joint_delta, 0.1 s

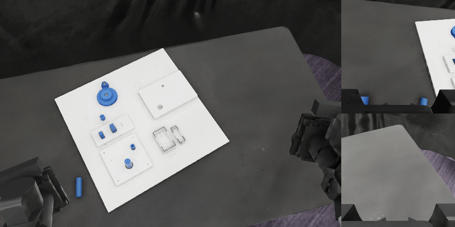R joints -23 64 45 -22 2 1, 286 -377 130, 69 -33 -65, -43 -90 1, 37. L joints -5 80 42 -5 -10 -9, 355 240 68, 74 10 -66, 14 -99 0, 39. Camera 159 -2 780, 40 -13 -91, -29 -96 1

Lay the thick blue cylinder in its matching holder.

R500500500500500500501 L628407438502615603506
